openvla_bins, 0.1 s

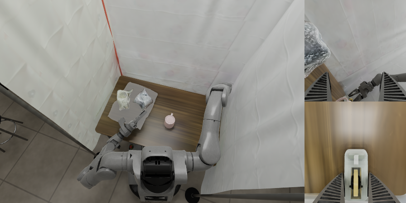R 529 80 1474, 11 50 86, 27 -84 46, 56. L -58 81 1346, 72 -69 11, 13 -3 -99, 119. Camera 1375, 0 -48 -88

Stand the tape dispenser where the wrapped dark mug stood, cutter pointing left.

128 128 128 128 128 128 191 128 128 128 128 128 128 255
